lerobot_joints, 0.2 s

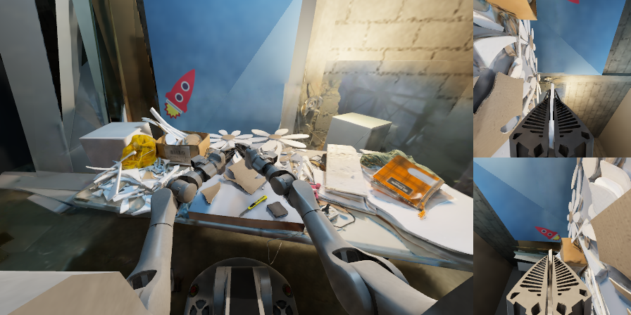R joints -66 0 -8 -75 93 -23 -2, 521 19 226, 86 51 3, 3 0 -100, 8. L joints 73 -8 -11 -87 -86 43 8, 477 38 225, 85 -53 1, -1 0 100, 8. Base. Camera -236 26 601, 86 0 -51, 0 -100 0
{"right_j1.pos": -65.6, "right_j2.pos": 0.2, "right_j3.pos": -7.9, "right_j4.pos": -74.7, "right_j5.pos": 92.9, "right_j6.pos": -23.3, "right_j7.pos": -1.8, "right_grip.pos": 7, "left_j1.pos": 73.2, "left_j2.pos": -8.1, "left_j3.pos": -11.4, "left_j4.pos": -87.3, "left_j5.pos": -86.0, "left_j6.pos": 42.5, "left_j7.pos": 8.5, "left_grip.pos": 7, "forward.pos": 0.0, "left.pos": 0.0, "turn_left.pos": 0.0}

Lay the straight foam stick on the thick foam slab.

{"right_j1.pos": -65.6, "right_j2.pos": 0.2, "right_j3.pos": -8.1, "right_j4.pos": -74.7, "right_j5.pos": 92.9, "right_j6.pos": -23.3, "right_j7.pos": -1.8, "right_grip.pos": 5, "left_j1.pos": 73.2, "left_j2.pos": -8.1, "left_j3.pos": -11.4, "left_j4.pos": -87.3, "left_j5.pos": -86.0, "left_j6.pos": 42.5, "left_j7.pos": 8.6, "left_grip.pos": 27, "forward.pos": -0.2, "left.pos": 0.3, "turn_left.pos": 0.0}
